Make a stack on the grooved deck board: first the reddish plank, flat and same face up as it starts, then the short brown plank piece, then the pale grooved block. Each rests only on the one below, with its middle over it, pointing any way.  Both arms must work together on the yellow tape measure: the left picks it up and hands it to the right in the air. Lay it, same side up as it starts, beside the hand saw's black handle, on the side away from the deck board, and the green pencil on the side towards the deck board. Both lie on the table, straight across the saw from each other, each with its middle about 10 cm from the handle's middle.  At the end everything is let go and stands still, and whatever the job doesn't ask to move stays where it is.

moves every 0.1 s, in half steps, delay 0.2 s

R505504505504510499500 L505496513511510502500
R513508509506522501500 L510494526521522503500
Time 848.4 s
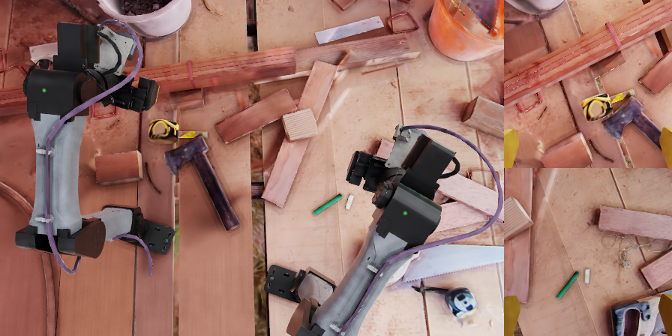C578 R568702294517588544595497470093 L439702339515588545595499469093

R506530509507532504465 L513504528530536505483
R498542509510540508465 L518510523536548506483
R479570505512546516482 L518522508544560504491
R470586503513552520500 L517530502550568502500
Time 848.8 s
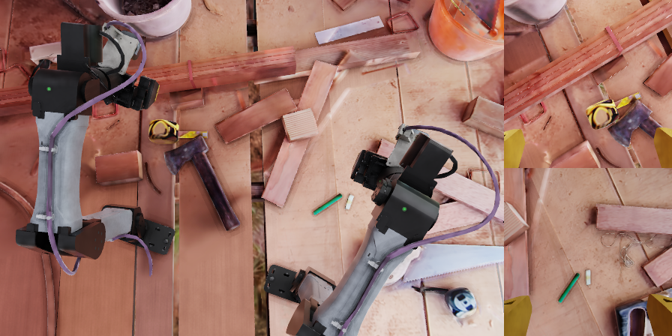C578 R569706295518589541592499462068 L440705341517587547592504461081

R463604501514556523500 L518544496556578503500
R462614503514558525500 L523548494562586502500
R461622499510556526500 L518564490566590501500
R457624494508552527500 L513572485570592500500
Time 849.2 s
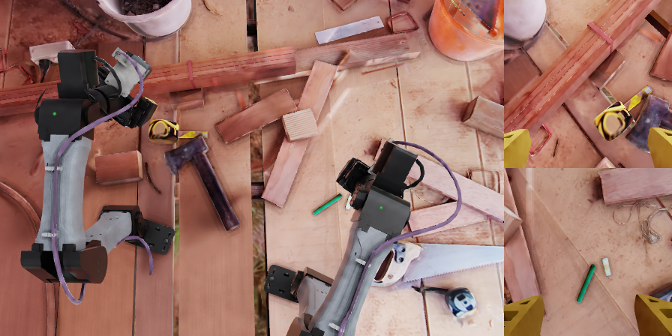C578 R562725292516592536581508442059 L440716339530579553577513438077

R462608488505544521500 L500590482561582498500
R465594484502536518500 L491602480552572496500
R477560489505526511500 L490594482537556491500
R484542492504518507500 L490588484521542487500
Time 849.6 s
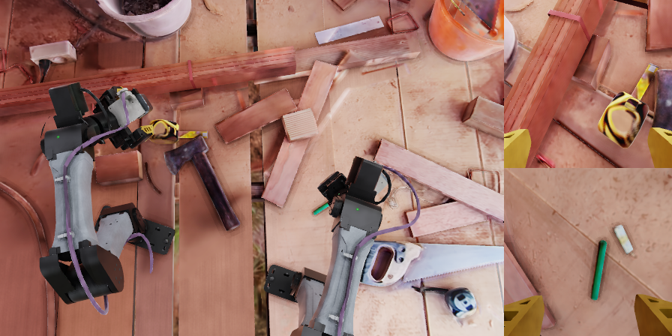C578 R555748287510596528565515425059 L437736334549569554553526419077

R489516498505512503500 L498554490515530486500
R493502504506506501500 L502530493511520487500
R495494503506504501500 L509506496511514487500
R496496501 L513498495507510488500
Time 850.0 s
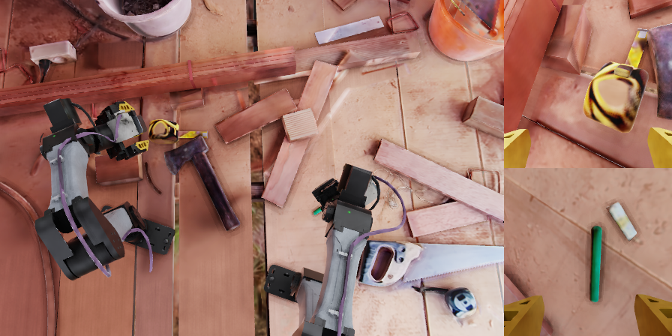C578 R553756285508596526557516420059 L433752331559565548540528413077

R496498499 L515494492505506488500
R495498497 L516494490503504487500
R495498497 L514494490501504487500
L514494490501502487500
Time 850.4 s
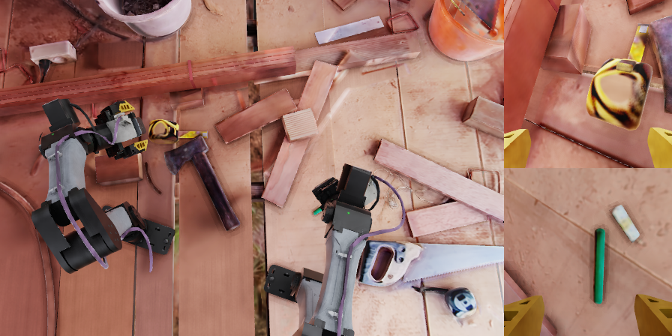C578 R553756286509596527556518419059 L432753332561563548536532412077

L512494491499502488500
L510498491498502490500
L509498494496500493500
L506500492
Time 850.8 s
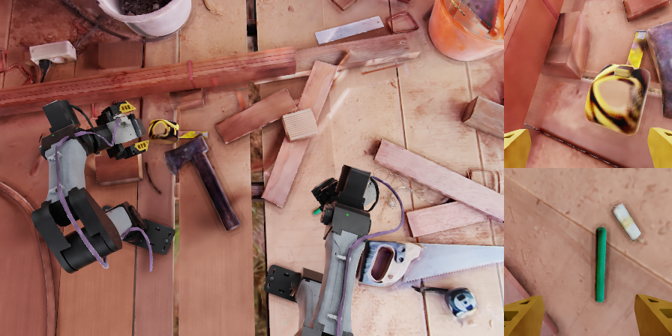C578 R553755286509595528556519419059 L433752332564560549536532413077

L503502495
L501502496
hold
hold
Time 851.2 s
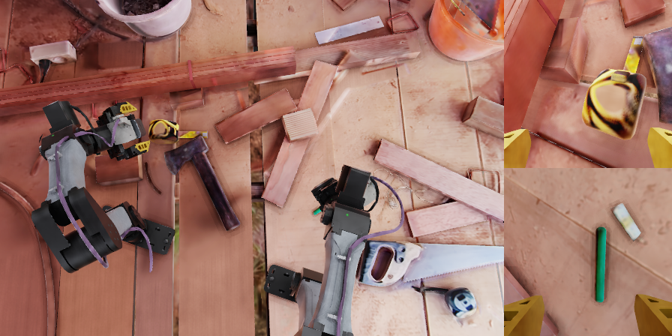C578 R552755286509595528556519419059 L434752331565559548537531412077

hold
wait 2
R501508504496500501500 L500506502496500501500
R502514508 L504512501494502499500
R504532509488500503500 L513526503486506495500
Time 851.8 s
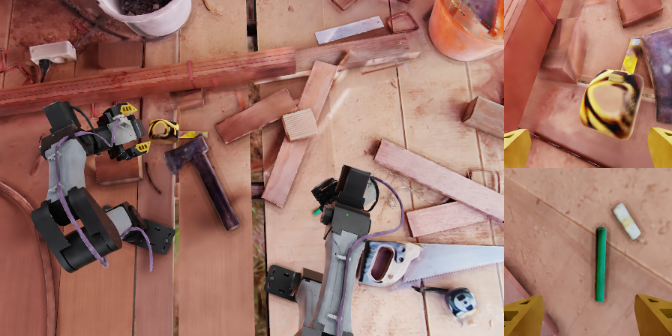C578 R552755286509595528556519419059 L434752331566559547537530412077

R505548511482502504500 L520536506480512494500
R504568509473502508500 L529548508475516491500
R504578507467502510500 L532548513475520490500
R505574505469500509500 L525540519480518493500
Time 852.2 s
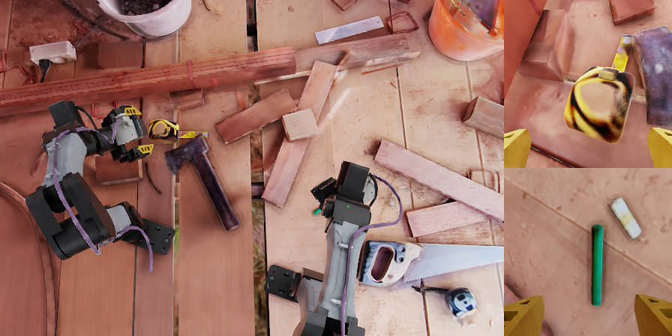C578 R552761286507598520556513418059 L436758330570560539536518408077

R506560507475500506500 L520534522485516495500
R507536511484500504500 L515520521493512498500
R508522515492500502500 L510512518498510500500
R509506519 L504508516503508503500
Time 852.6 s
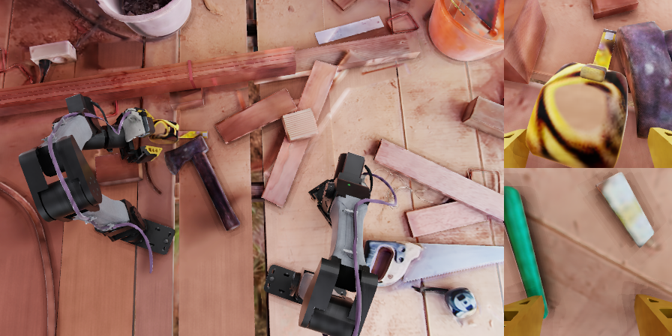C578 R552773284501600501555501417059 L441766330577559524530500405077

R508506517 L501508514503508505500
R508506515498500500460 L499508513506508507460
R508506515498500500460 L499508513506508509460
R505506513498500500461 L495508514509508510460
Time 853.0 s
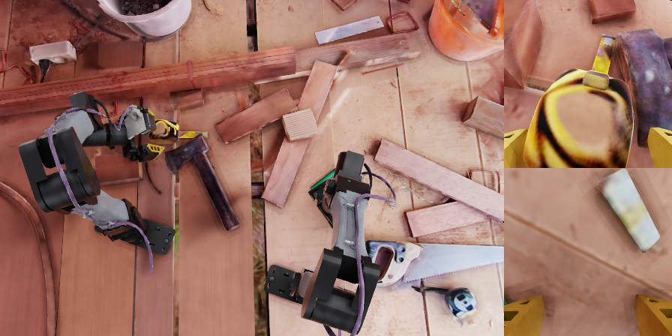C578 R552774284500600499555499417059 L442766330579558521529496404077

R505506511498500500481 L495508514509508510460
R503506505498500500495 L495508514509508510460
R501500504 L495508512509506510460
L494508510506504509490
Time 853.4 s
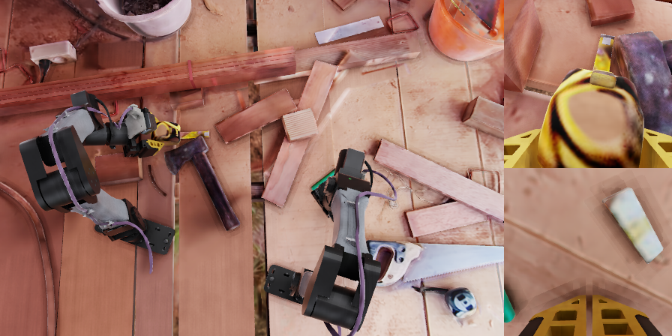C578 R553774285501600500555499417000 L442766331579557520528495404056

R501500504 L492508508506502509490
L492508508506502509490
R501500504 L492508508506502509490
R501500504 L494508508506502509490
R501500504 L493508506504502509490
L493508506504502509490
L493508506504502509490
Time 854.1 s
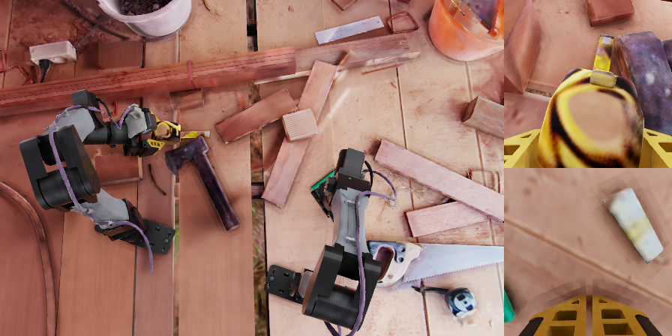C578 R553774285501600500555499417000 L443766331579557520527496404056

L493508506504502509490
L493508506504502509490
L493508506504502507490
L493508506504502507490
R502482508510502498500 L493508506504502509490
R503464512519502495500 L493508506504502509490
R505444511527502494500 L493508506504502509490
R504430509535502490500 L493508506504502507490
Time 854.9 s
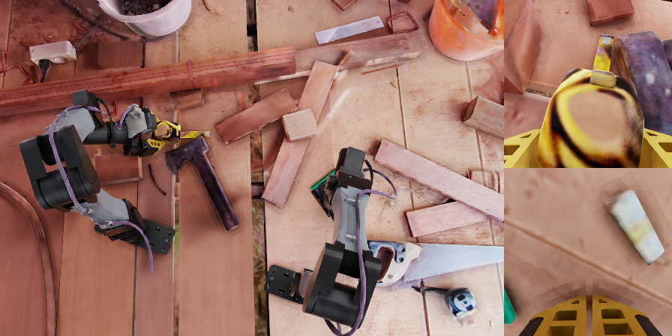C578 R553774286501600499555498417000 L443766331579557520527496404056

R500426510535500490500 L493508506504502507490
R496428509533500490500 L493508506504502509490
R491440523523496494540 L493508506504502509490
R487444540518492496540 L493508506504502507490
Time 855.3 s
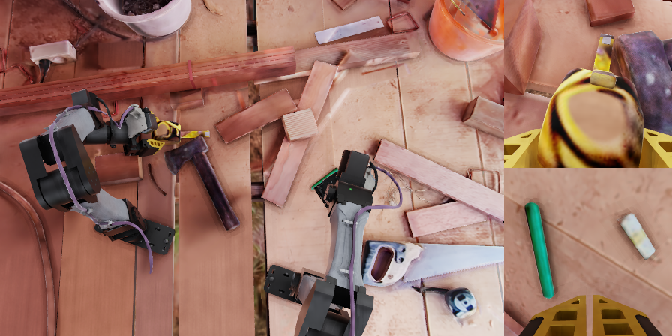C578 R554763290507598519556512418000 L443766331579557520527496404056

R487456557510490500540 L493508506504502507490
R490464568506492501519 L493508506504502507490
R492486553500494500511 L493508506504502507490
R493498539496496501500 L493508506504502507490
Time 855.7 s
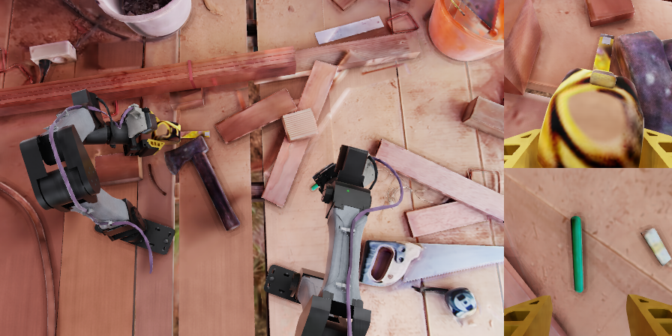C578 R553755297508596527560517422052 L443766331579557520527496404056

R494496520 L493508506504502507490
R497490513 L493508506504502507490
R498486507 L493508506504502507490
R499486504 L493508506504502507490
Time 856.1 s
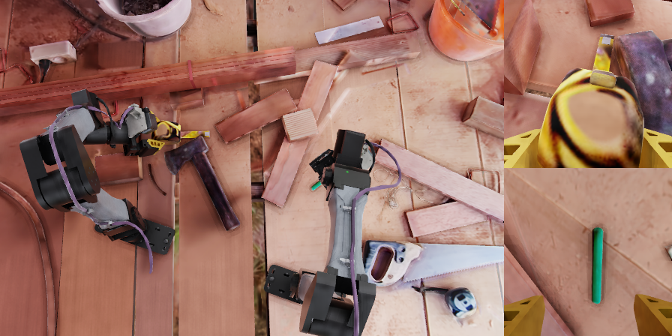C578 R552756303507597525562515423058 L443766331579557520526496404056

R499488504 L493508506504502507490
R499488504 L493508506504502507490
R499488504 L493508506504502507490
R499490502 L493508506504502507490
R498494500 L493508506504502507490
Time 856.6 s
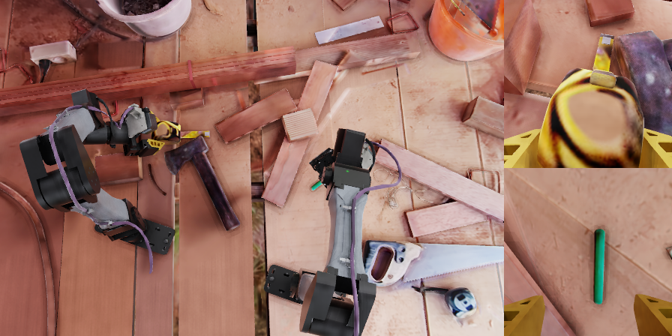C578 R552756303507596525562516423058 L443766331579557520526496404056

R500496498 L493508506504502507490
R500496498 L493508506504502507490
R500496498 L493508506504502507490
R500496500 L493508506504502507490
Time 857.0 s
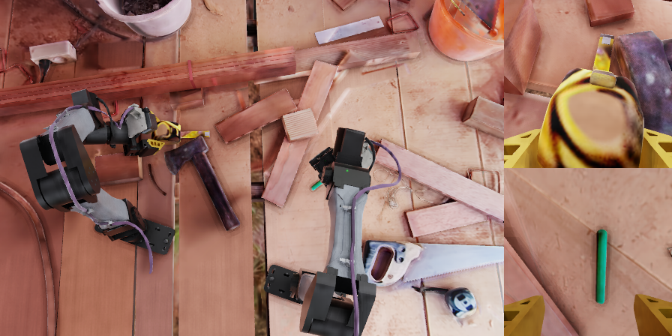C578 R552755304507596526561516423058 L443766331579557520526496404056

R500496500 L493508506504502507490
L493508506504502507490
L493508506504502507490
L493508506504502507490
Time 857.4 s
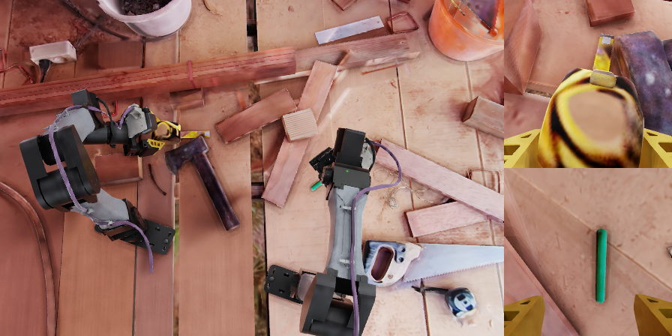C578 R552755304507596526561516423058 L443766331579557520526496404056

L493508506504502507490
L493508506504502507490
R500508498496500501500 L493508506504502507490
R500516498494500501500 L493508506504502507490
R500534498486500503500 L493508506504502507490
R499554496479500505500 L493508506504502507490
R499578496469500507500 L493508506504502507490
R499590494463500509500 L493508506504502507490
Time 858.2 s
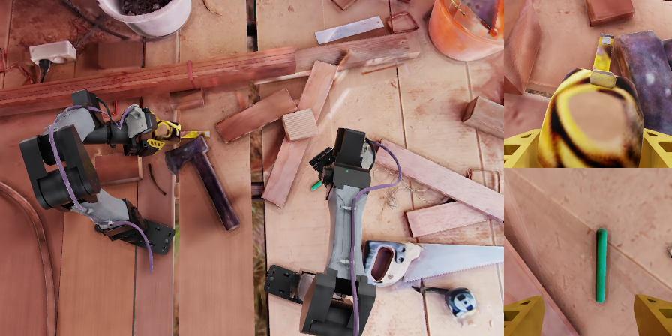C578 R552756304507597524561515423058 L443766331579557520526496404056

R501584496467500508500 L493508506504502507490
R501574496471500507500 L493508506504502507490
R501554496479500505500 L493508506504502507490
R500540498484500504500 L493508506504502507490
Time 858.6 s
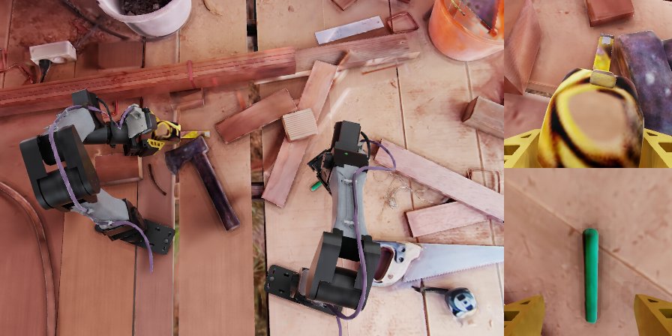C578 R551768303503600507561504421058 L443766331579557520526496404056

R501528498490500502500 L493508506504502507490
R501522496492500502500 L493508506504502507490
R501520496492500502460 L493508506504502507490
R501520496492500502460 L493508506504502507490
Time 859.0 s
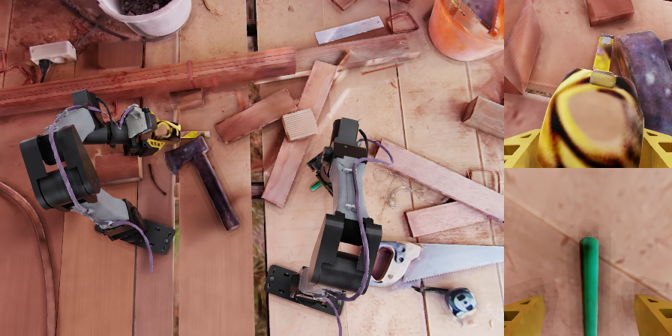C578 R551772303502600502561501421058 L443766331579557520526496404056

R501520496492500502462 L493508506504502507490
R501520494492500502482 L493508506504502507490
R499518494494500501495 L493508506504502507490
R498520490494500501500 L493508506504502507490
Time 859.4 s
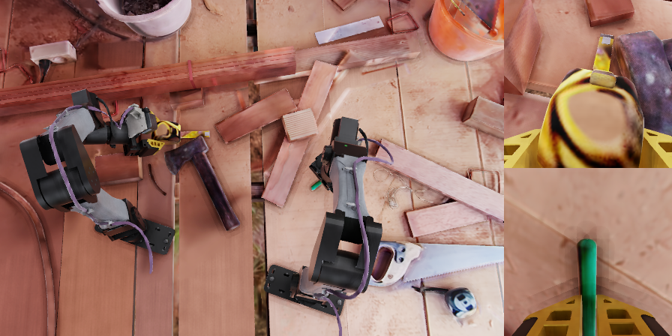C578 R552772303502600501561500421003 L443766331579557520526496404056

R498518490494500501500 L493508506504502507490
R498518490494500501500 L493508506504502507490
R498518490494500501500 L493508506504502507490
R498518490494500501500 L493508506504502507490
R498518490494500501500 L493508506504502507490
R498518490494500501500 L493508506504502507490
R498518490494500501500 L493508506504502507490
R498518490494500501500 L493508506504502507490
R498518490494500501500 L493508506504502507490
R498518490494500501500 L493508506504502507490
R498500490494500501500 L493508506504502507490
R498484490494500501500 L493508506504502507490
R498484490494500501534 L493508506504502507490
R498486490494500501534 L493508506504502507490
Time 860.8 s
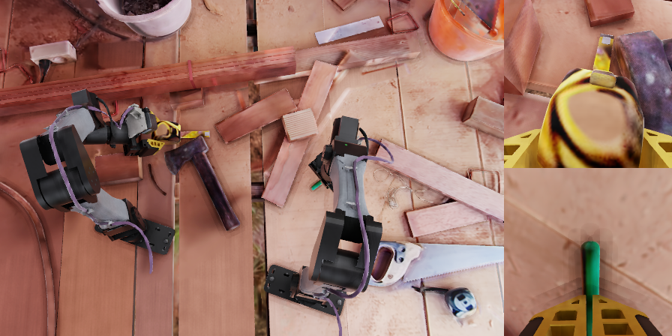C578 R552772304502600501561500421000 L443766331579557520526496404056

R498490490496500501522 L493508506504502507490
R498492490 L493508506504502507490
R498492492 L493508506504502507490
R498492492 L493508506504502507490
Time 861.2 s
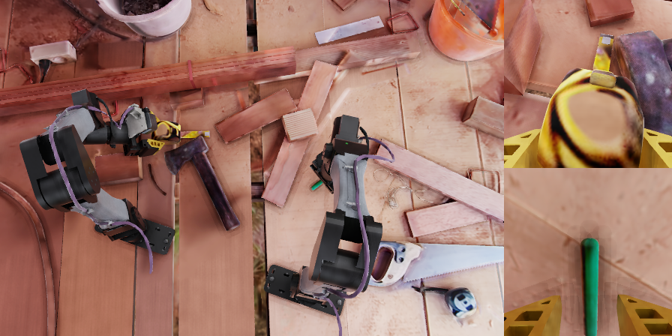C578 R552771303502600500561499421034 L443766331579557520526496404056

R500504500500500500500 L493508506504502507490
R502516510504500499500 L493508506504502507490
R501524504502500500500 L493508506504502507490
R500532498500500500500 L493508506504502507490
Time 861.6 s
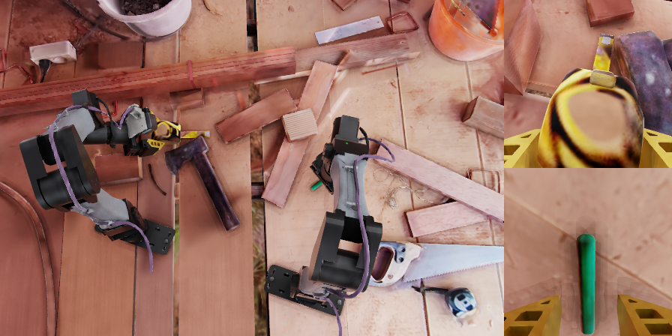C578 R551771303501600499561498421034 L443766331579557520526496404056

R499530496 L493508506504502507490
R499528494 L493508506504502507490
R499524494 L493508506504502507490
R499522494 L493508506504502507490
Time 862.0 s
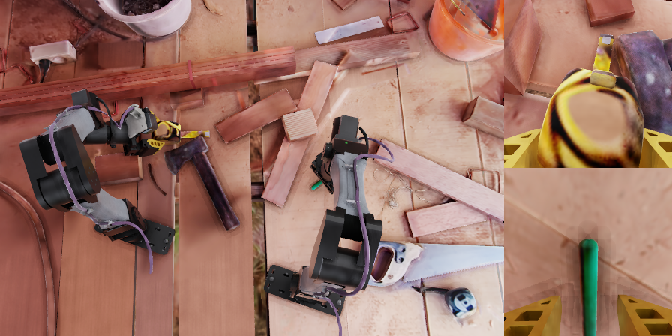C578 R552772303501600499561499421034 L443766331579557520526496404056

R499522494 L493508506504502507490
R498522492 L493508506504502507490
R499518494 L493508506504502507490
R500510500 L493508506504502507490
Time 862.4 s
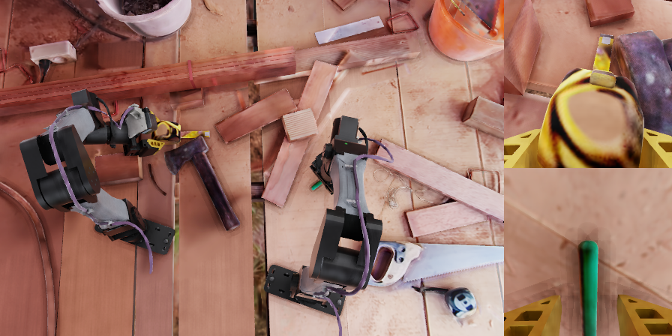C578 R552773303502600500561499421034 L443766331579557520526497404056

R500506500 L493508506504502507490
R500506500 L493508506504502507490
R500506500500500500466 L493508506504502507490
R500506500500500500466 L493508506504502507490
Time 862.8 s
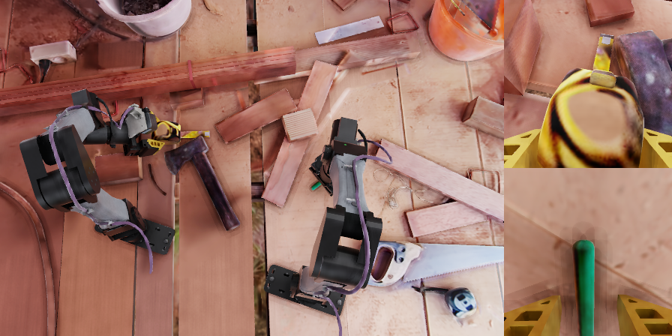C578 R551774302501600499561498421035 L443766331579557520526497404056

R501506496498500500487 L493508506504500507490
R501506496498500500491 L493508506504500507490
R501506496498500500491 L493508506504502507490
R501506496498500500491 L493508506504502507490
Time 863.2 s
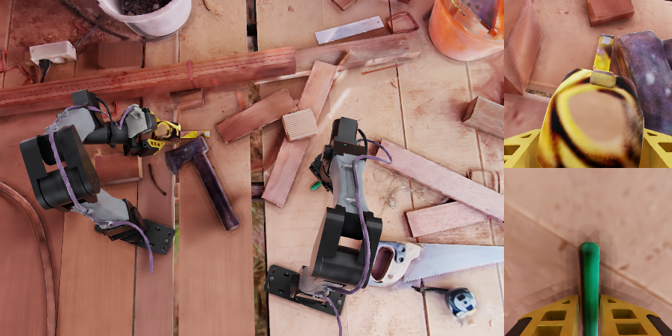C578 R551774303501600500561499421011 L443766331579557520526497404056

R501506496 L493508506504500507490
R501506496 L493508506504500507490
R501506496 L493508506504502507490
R501506496 L493508506504502507490
R501506496 L493508506504500507490
R501506496 L493508506504500507490
R501506496 L493508506504502507490
R501506496 L493508506504502507490
R502482501508500498491 L493490506508500508490
R503458505516500496491 L494474508511500510490
R510438500521500495491 L495456503509498510490
R516420496527502494491 L497440503506496509490
R535408483529508491491 L503422495497492503490
R553408465524512490491 L517408486486488495490
R582424439518520490491 L537404473481482490490
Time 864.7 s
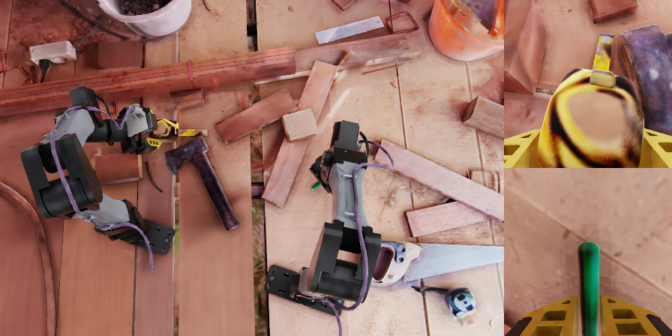C578 R552769302503600508561505421011 L441763332575563522525504403056

R596438421512526489491 L547406466481476490490
R610464408508532490491 L565422454482472492490
R615480407504536491491 L575440443480468494490
R604504409497534495491 L587464432480468494490
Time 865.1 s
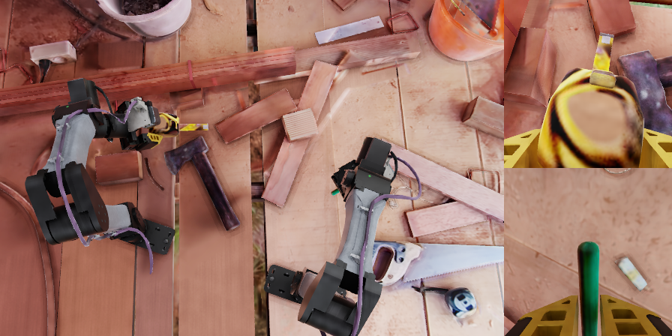C578 R566759295509598518548511413011 L445752332570566525528506404056

R592516420496530499491 L584476439485464497490
R566526439493522504491 L588476454493464496490
R549534453489516507491 L591472468501462494490
R529528477491506506491 L599466476505466486490
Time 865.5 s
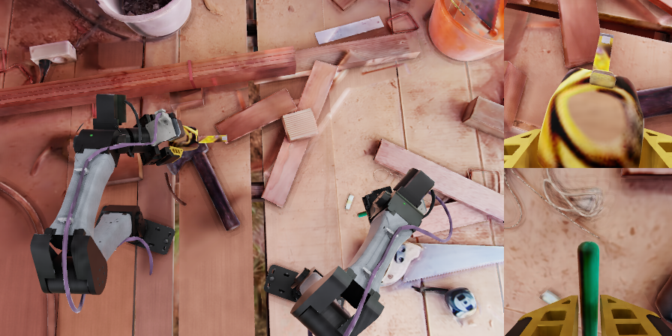C578 R582762279512599511526508404011 L459747320565571526534504406056

R520518489495502503491 L605462483508466482490
R516502498 L619466482506472480490
R515492503 L631466481503476479490
R515486505505498495491 L640476477498480482490
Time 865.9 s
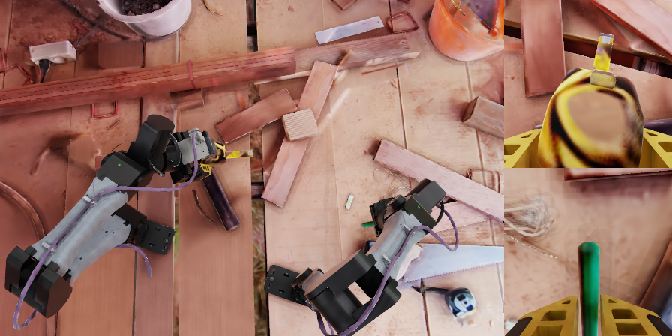C578 R585769274506600504520503402011 L475746311563573528535506407056

R515486503505498495491 L647478477496480484490
R515486503505498495491 L654468482500484482490
R515486503503498495491 L663454486501486479490
R513486503503498495491 L648456491501488477490
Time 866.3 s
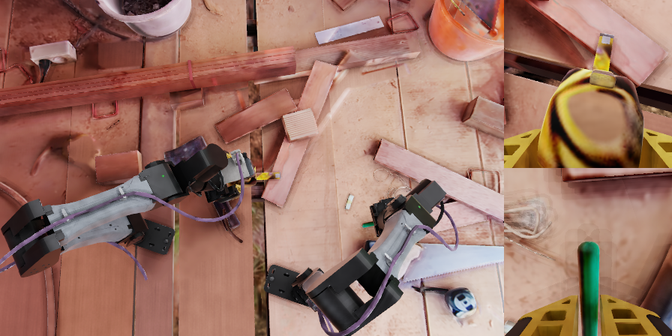C578 R585769274505600504520502402011 L497753299557579522531504405056

R512486505503500495491 L630458494499488480490
R512486507503500495491 L599454501501488477490
R510488508505500495491 L579452504501490477490
R510488508505500495491 L554450510501490477490
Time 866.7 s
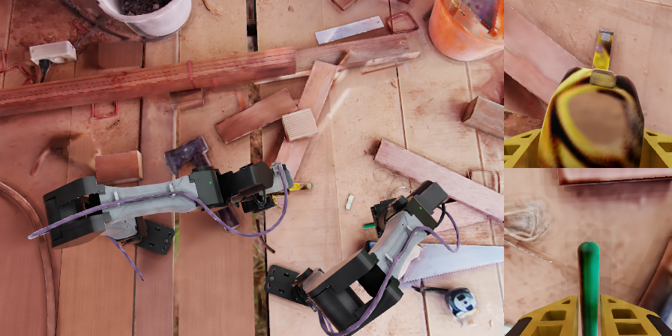C578 R586769273506600504521502402011 L516755294555581520530503405056

R508490506 L540452513501490477490
R505490505 L534452512501490477490
R503492503 L532452513501492479490
R500496502 L532452513501492479490
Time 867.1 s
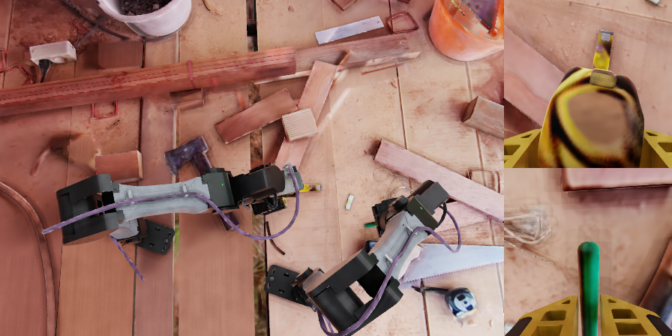C578 R586768274507600505521503402011 L520755293555581521531503405056

L532452513501492479490
L529458511501494479490
L520468507501496485490
L509480504500498490490
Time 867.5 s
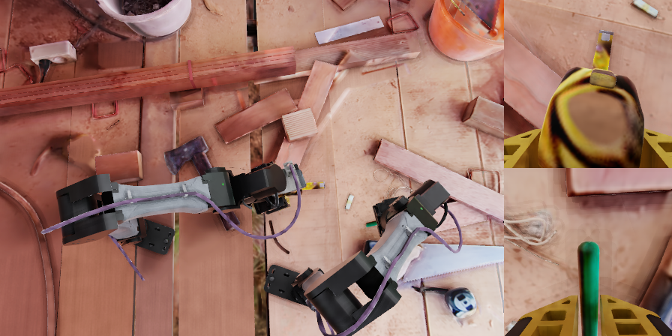C578 R587768274508600505521504402011 L522752294558578522533502406056

L503484503
L500488502
L500490500
L500492498
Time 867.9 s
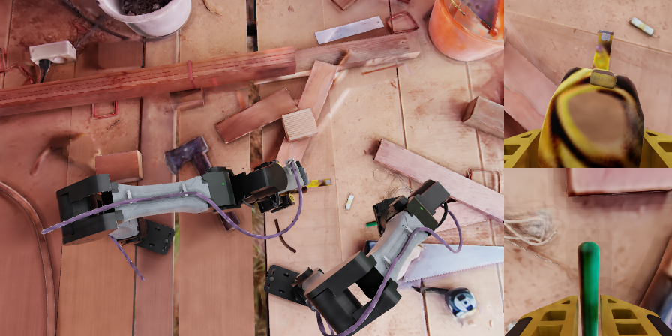C578 R587768274508600505521504402011 L524750294561576523534501406056

L500492498
L500494498
hold
hold
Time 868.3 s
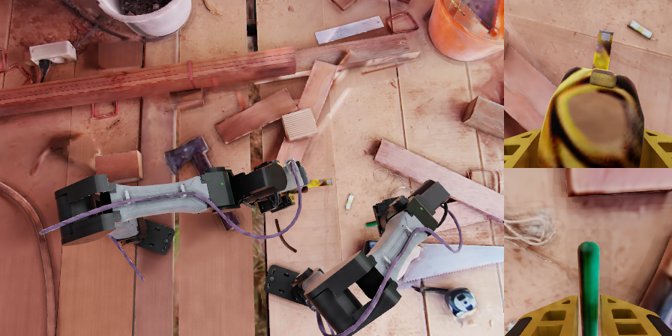C578 R587768274508600505521504402011 L525750294562575523534501406056

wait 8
R500504498499500502491
R501508498497500503491
R501518498493500506491
R501526498490500509491
R501534498489500513491
R500536498489500513491
R501530498490500511491
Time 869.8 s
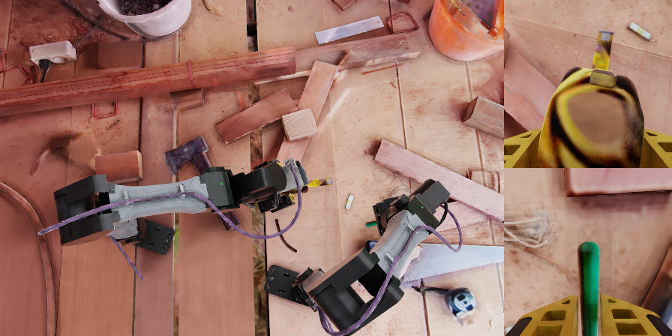C578 R587769274506600504521502402011 L525749294562575523534500406056

R501524498492500508491
R501516498495500505491
R499512496495500503491
R499512496497500503522
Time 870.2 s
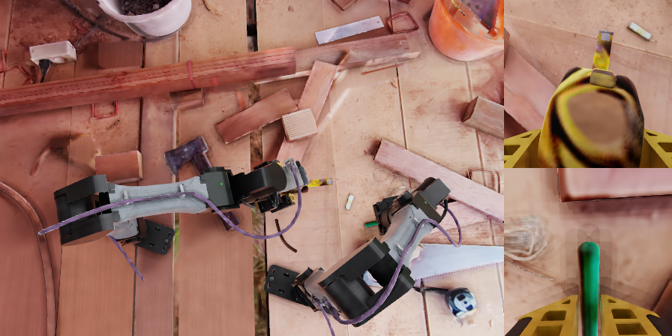C578 R587772274502600501521500402011 L525749294562575523534500406056

R499512496497500503522
R499512496495500503517
R497510495495500503500
R499506496
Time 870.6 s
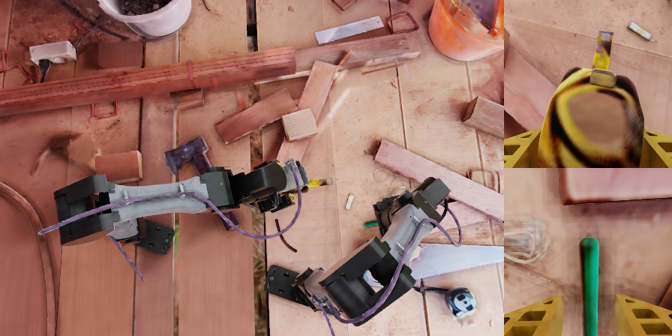C578 R588773275502600501521500402031 L525749294562575523534500406056

hold
R505478503504500493500
R507458504511500485500
R503438503518504481500
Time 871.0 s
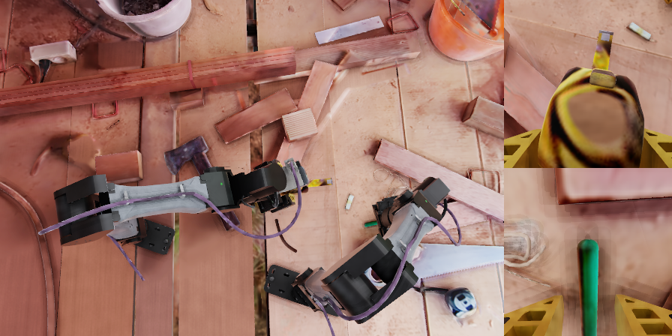C578 R587774274501600500521499402031 L525749294562575523534500406056

R496422501524508478500
R467422502522512491500
R436430501518514506500
R393442517508512535540
